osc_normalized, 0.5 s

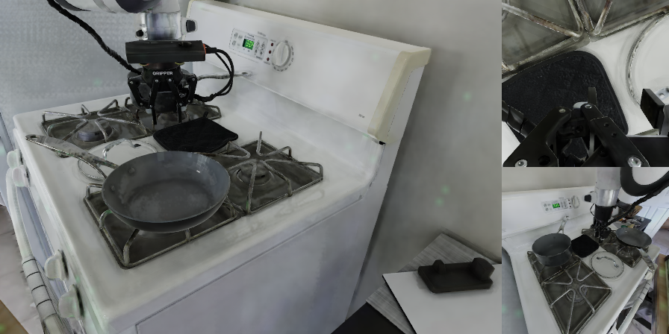R 511 100 95, 1 -2 -100, -80 60 -2, 49. Camera 68 -462 412, 68 50 -53, 62 -79 5

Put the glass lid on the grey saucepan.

[-0.238, 0.125, 0.115, -0.014, -0.003, -0.561, -0.10]
